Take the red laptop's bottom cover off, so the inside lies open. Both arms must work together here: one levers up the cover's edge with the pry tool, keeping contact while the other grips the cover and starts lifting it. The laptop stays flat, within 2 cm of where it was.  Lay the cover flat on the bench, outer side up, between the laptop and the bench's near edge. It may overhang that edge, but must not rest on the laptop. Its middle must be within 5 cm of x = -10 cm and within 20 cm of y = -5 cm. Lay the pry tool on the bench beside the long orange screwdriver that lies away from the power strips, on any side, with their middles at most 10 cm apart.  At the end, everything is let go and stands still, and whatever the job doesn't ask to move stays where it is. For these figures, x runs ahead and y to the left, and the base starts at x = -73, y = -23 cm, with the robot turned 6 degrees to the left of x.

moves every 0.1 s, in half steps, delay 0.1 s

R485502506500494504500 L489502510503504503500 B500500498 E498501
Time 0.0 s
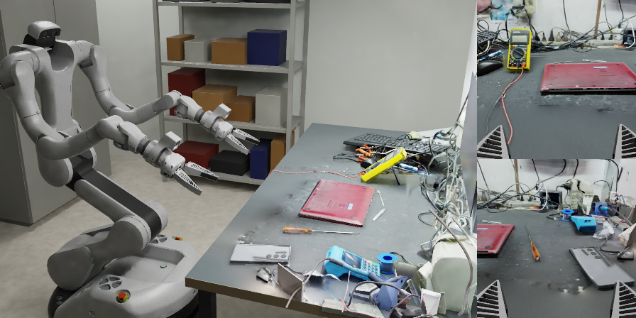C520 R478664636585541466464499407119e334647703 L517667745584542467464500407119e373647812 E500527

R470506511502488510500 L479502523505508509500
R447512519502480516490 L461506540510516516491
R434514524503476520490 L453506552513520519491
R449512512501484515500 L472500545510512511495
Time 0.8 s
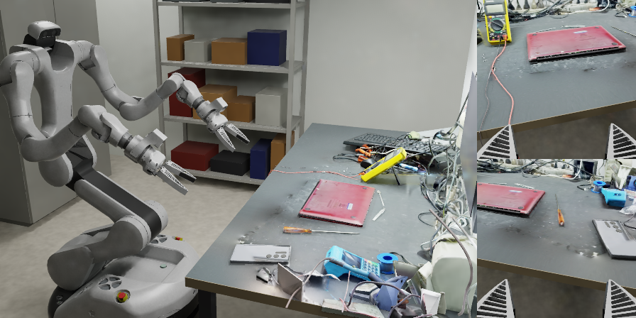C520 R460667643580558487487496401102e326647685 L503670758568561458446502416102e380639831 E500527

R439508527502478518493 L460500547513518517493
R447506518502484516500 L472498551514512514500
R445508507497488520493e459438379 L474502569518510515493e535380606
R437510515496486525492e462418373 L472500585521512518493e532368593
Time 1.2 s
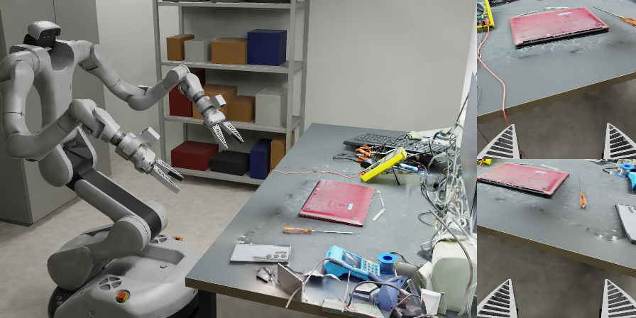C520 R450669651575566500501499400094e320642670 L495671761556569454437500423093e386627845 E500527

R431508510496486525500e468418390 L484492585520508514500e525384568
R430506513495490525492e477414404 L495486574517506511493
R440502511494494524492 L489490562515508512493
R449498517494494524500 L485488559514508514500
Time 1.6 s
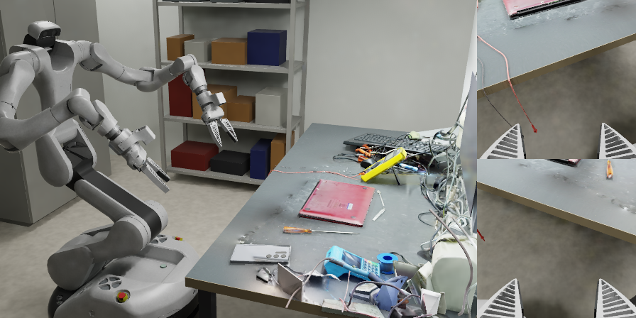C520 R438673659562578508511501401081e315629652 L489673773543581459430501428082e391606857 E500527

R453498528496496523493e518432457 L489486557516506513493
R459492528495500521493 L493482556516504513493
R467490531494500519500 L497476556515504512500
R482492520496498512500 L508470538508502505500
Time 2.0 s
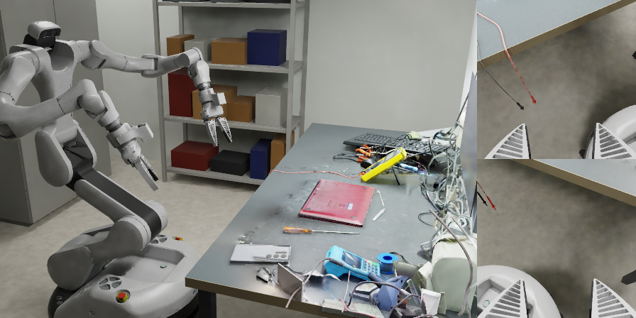C520 R426675668547588508514502401072e319618645 L483675783530589467426500433072e395590858 E500527

R486492525496502512493e522456483 L511470536510502505493
R468504546497502520493e528448483 L499486543515504512493e521428482
R477486543494504517500 L507472548516502509500
R498480522495504508500 L522458526507500502500
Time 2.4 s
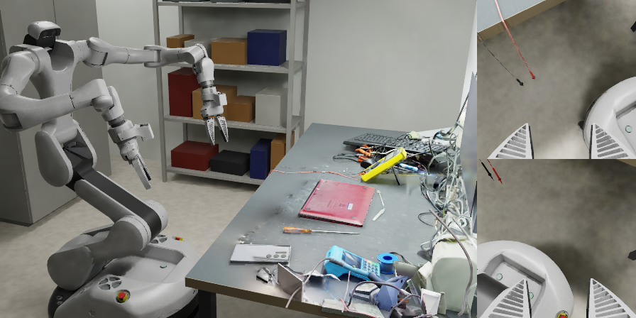C520 R418679678533594507514503401065e324610643 L479676792520595476424499435065e399578855 E500527

R499478526496504508494 L513468525508502504494
R481494546495504517494 L499488537514502510494
R487482552494506517500e556386494 L502480540517502511500
R511466530495504504500 L514470520510502503500
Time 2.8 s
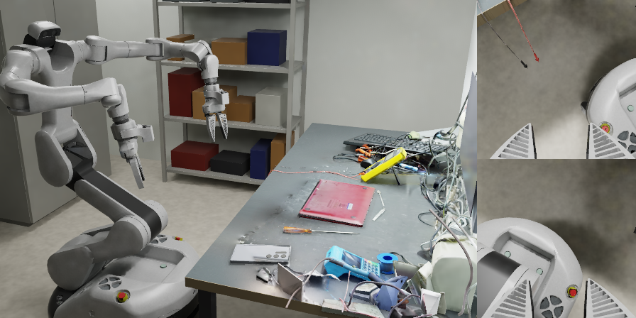C520 R410682686519598505511502401059e330598640 L478675800512598484423500436059e403569851 E500527

R514468531497502503493 L510474515508502504494
R482496545499502513493 L496492529512502508494
R489494540496502512500e548440521 L501488525510502509500
R497490531496502508500 L504486518508502505500e511464466
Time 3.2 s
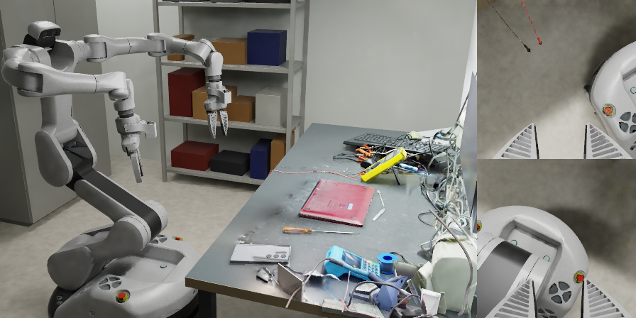C520 R407680694510599502509501400052e338585642 L478673806506599492422500437053e406563845 E500527

R500490528498502507500 L507488512506502504500e509468471
R493500522498502507500e528464517 L510482505503502501500
R494500517498500505500e523460515 L508488505504502500500
R502492516499500503500 L503494508
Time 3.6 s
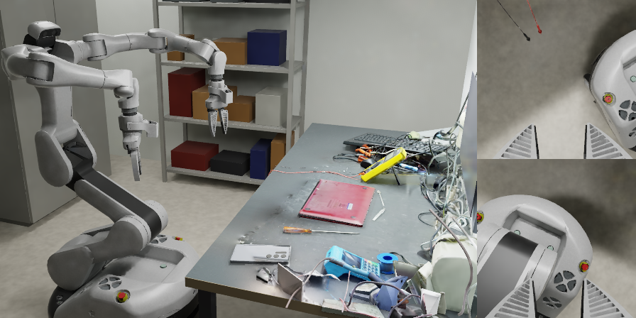C520 R405680699504600501508501400052e344579645 L477672809502600497422500438053e407559839 E500527

R500496513499500503500 L502494506503502501500
R495500510500502504500e516468513 L501496508e503480480
R493502509e516458515 L505496507503502501500e504478477
R505492513498500501500 L513484501502502499500
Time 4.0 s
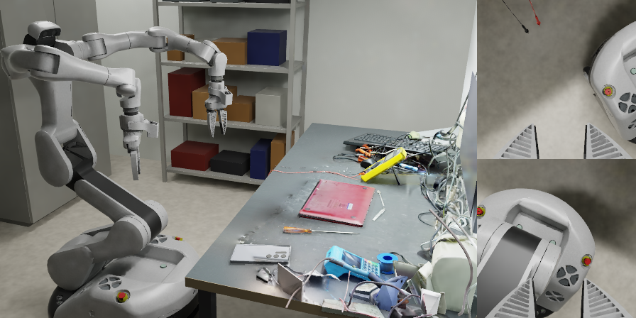C520 R403681701501600501507501400052e347574647 L476673811500600499421499438053e408557837 E500527

R502494512 L506490500
L504496500
Re505480507 L504496500
Re504480505 L504498500
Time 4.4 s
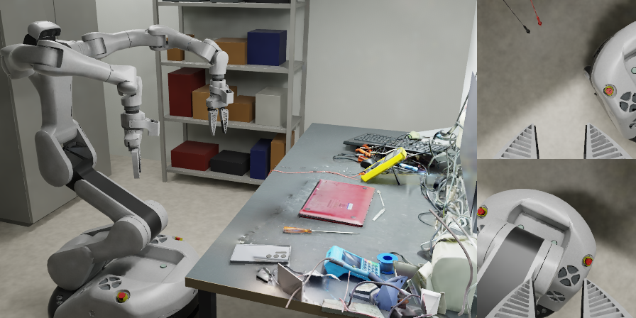C520 R403680703500600500508500400052e349570649 L477672812499600500421499439053e408556835 E500527

R506494500 L504498500
hold
hold
B504502496
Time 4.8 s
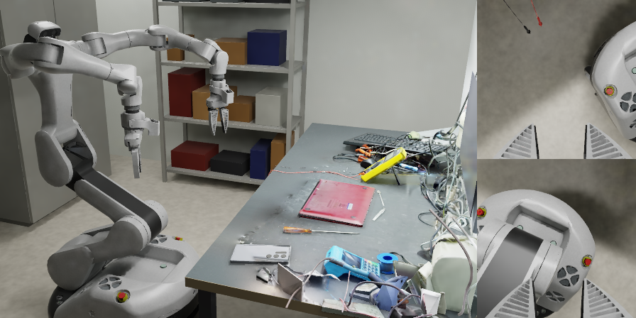C520 R404680703501600500508500400052e350568650 L477672812500600500421500439053e409555835 E500527

B509503492
B514505488
B517507486
B519508485
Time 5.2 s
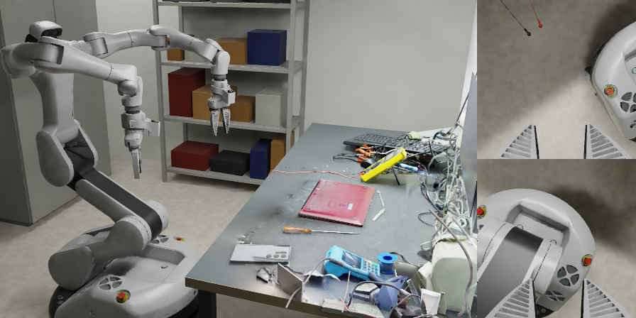C520 R404680702500600500506500400052e350568650 L480672810500600500420500440053e411555834 E500527

B520508485
B520508485
B520509485
B520509485
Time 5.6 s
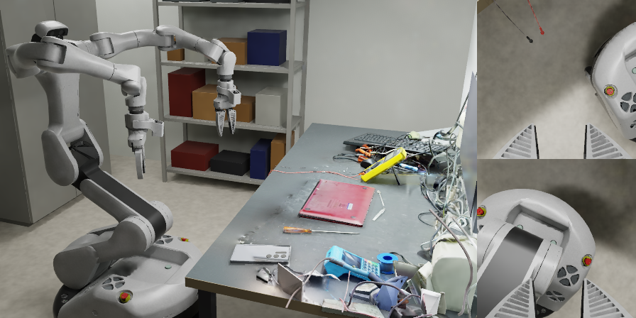C520 R408680701500600500503500400052e352568651 L487672807500600500418500442053e419555833 E500527

B520509485
B520509485
B520509485
B520508485
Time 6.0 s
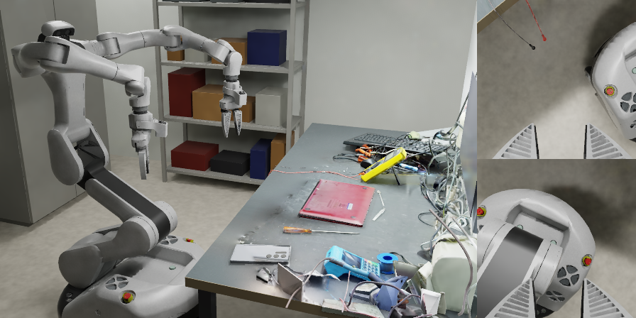C520 R412680701500600500500500400052e354568651 L493672804500600500417500445053e426555832 E500527

B520508485
B520508485
B520509485
B520509485
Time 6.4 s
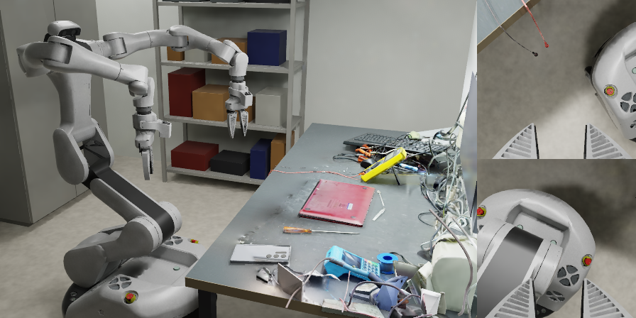C520 R415680699500600500497500400052e356568652 L500672800500600500415500447053e434555830 E500527

B520509485
B520509485
B520509485
B520509485
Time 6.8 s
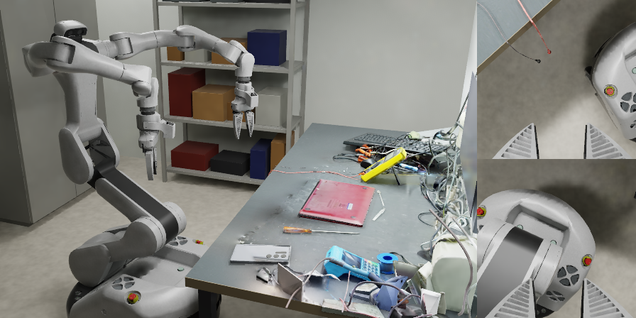C520 R419680698500600500494500400052e359568653 L507672796500600500413500450053e441555829 E500527

B520509485
B520509485
B520509485
B520508485
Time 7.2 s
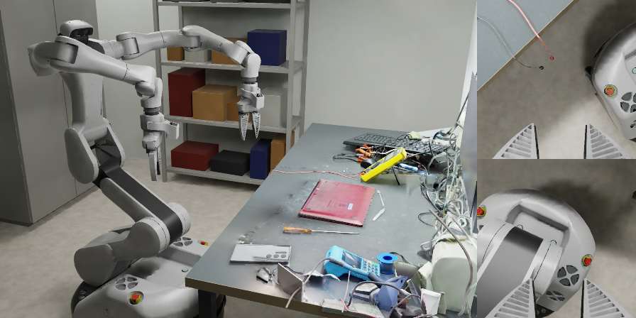C520 R423680697500600500491500400052e361568653 L513672793500600500412500452053e449555827 E500527

B520508485
B520508485
B520509485
B520509485
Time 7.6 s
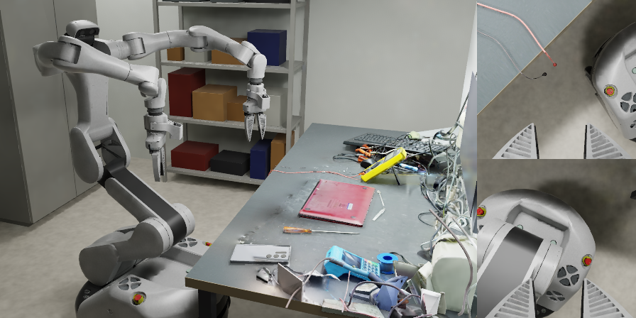C520 R426680696500600500489500401052e363568654 L519672788500600500411500455053e456555824 E500527

B520509485
B520509485
B520509485
B520509485
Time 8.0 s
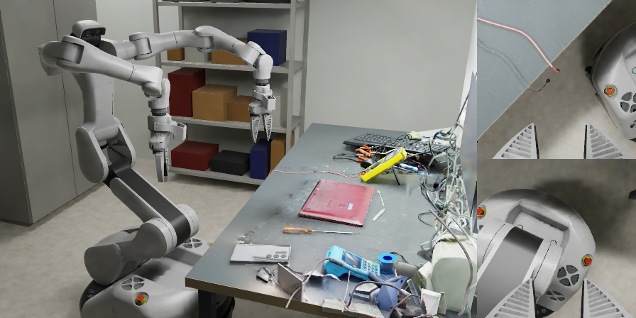C520 R430680694500600500486500401052e366568654 L526672784500600500409500458053e463555822 E500527

B520509485
B520509485
B520509485
B520509485
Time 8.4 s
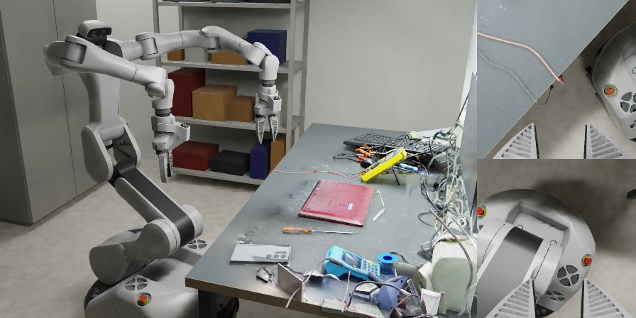C520 R433680693500600500483500402052e368568654 L532672780500600500408500460053e471555819 E500527

B520509485
B520509485
B519509485
B519509485
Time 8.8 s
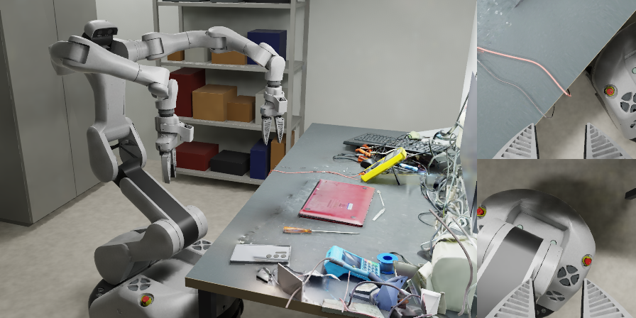C520 R437680691500600500480500402052e370568655 L538672775500600500407500463053e478555817 E500527

B519509485
B520509485
B520509485
B520509485
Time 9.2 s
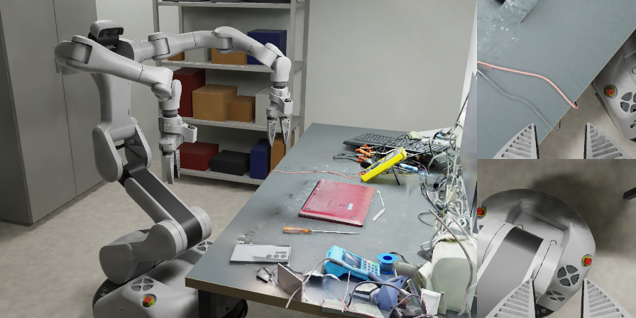C520 R440680689500600500477500403052e373568655 L544672770500600500406500466053e485555814 E500527

B520509485
B520509485
B519508485
B519509485
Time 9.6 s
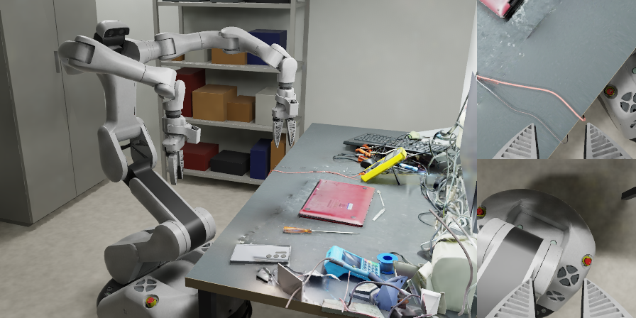C520 R444680687500600500474500403052e375568655 L550672765500600500405500469053e492555810 E500527

B519509485
B519509485
B520509485
B520509485
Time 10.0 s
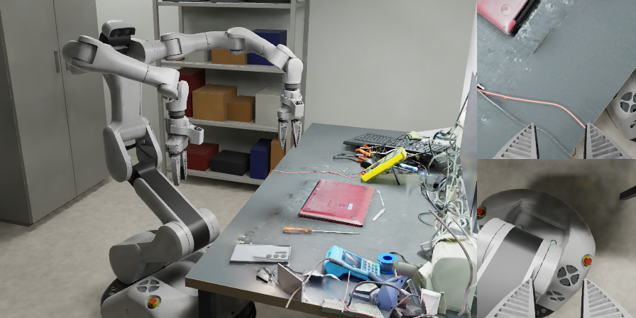C520 R447680685500600500471500404052e377568655 L555672760500600500404500471053e499555807 E500527

B520509485
B520509485
B520509485
B520509485
